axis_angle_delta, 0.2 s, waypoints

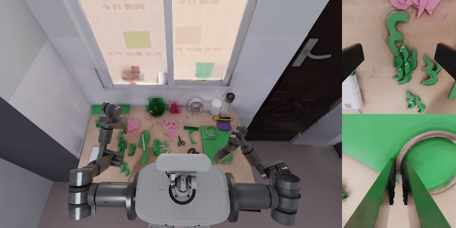R 312 -291 18, 0 1 -100, 57 -82 -1, 6. L 479 427 95, 1 2 -100, -2 -100 -2, 94. Camera -137 15 1276, 55 3 -84, 2 -100 -3

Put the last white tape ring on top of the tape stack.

right position: 0.0 0.0 0.5; rotation: 0.48 -0.11 -0.87 0.2; gripper: 0.0
left position: -0.2 -0.1 -0.1; rotation: -0.01 0.99 0.13 0.1
